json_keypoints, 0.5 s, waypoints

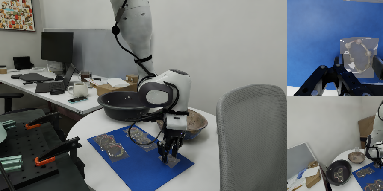R 543 -173 14, 0 0 -100, 100 2 0, 53. Camera 82 -538 447, 62 73 -30, 77 -63 5
{"arm": {"points": [543.7, -172.8, 133.7, 507.0, -173.7, 13.8, 579.7, -171.9, 13.6]}}

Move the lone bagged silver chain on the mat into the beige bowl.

{"arm": {"points": [564.8, -153.9, 204.6, 550.0, -156.4, 84.4, 582.8, -152.6, 84.8]}}
